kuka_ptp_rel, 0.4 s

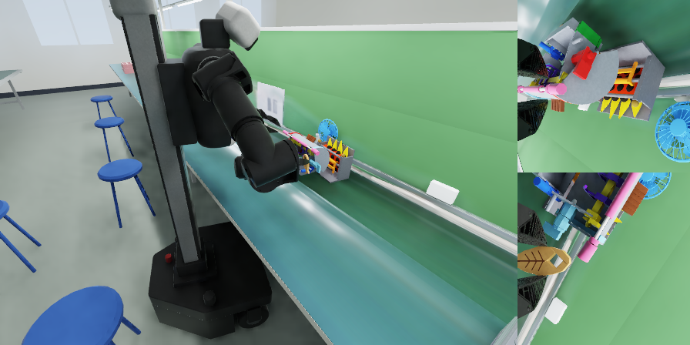R joints -30 -65 100 -135 -18 12 -78, 335 -156 179, 99 11 -12, 16 -84 52, 33. L joints -19 97 -73 -147 167 -17 -25, 328 159 214, 73 -59 -35, 47 6 88, 23. Camera -78 -940 647, 23 83 -51, 96 -27 0

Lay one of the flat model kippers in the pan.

R: PTP_REL {A1 2.41, A2 0.81, A3 -1.42, A4 -0.81, A5 1.41, A6 -1.05, A7 -1.23}
R: GRIP(21.6)
L: GRIP(22.2)
